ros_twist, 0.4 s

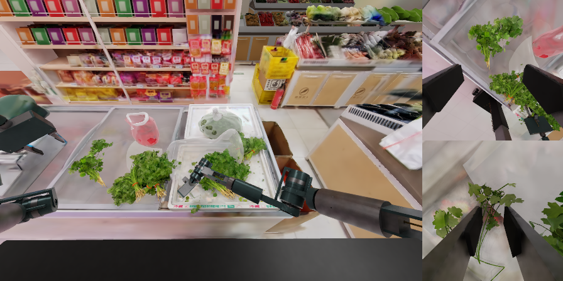R 459 124 22, 26 22 -94, 74 -67 5, 26. L 505 688 345, 22 3 -97, 70 -70 14, 76. Base. Camera 109 2 824, 66 -1 -75, -1 -100 0

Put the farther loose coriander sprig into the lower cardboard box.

right_twist: {linear: {x: -0.017, y: 0.000, z: 0.070}, angular: {x: 0.00, y: 0.02, z: -0.01}}
right_gripper: {position: 0.026}
left_twist: {linear: {x: 0.000, y: 0.000, z: 0.000}, angular: {x: 0.00, y: 0.00, z: 0.00}}
left_gripper: {position: 0.077}
cmd_vel: {linear: {x: 0.000, y: 0.000}, angular: {z: 0.000}}
